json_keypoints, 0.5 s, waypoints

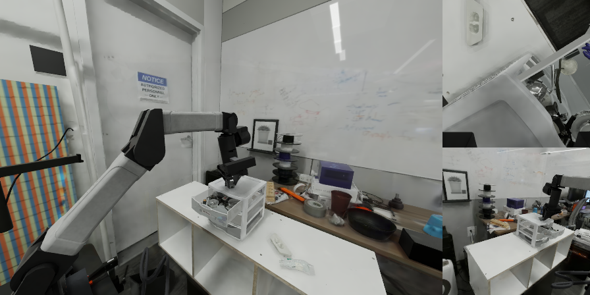R 496 -79 193, 13 -18 -97, -83 51 -21, 24. Camera 49 -395 444, 75 63 -19, 64 -77 2
{"arm": {"points": [479.8, -57.9, 310.0, 514.0, -90.9, 197.6, 477.1, -68.1, 188.4]}}

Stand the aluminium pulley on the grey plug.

{"arm": {"points": [471.6, -57.3, 336.7, 525.5, -98.1, 230.9, 464.5, -61.1, 211.3]}}
